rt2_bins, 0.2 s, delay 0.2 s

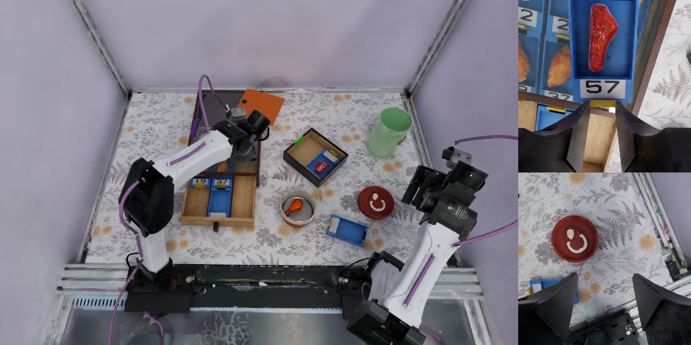R 175 -410 216, 63 -29 -72, -42 -91 0, 64. L 354 79 131, 54 11 -83, 19 -98 0, 29. Camera -174 -3 966, 49 3 -87, 1 -100 -2

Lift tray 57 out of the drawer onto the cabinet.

0 128 128 128 128 128 128 67 128 128 127 128 128 128 255
